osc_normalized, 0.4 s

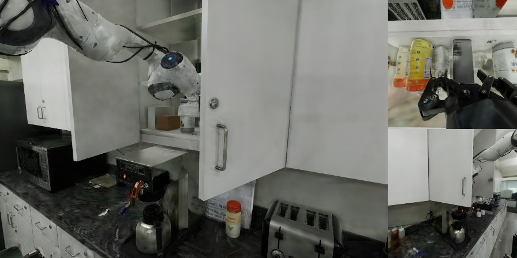R 819 -107 644, 86 11 -50, -12 99 1, 89. Camera 111 -585 688, 76 64 -14, 64 -76 1

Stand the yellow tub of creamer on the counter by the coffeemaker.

[-0.030, -0.310, 0.091, -0.005, -0.003, -0.199, -1.00]
